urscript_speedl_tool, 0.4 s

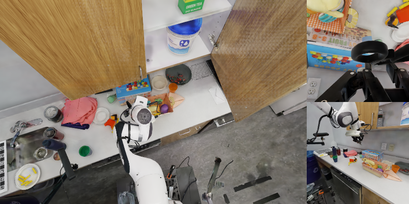R -138 994 377, -29 85 44, -85 -2 -52, 32. Camera 1356, 0 92 39, 100 0 0

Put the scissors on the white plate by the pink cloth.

speedl(in_tool([-0.002, 0.076, 0.089, -0.03, 0.03, -0.03]), a=5)
rq_move(255)
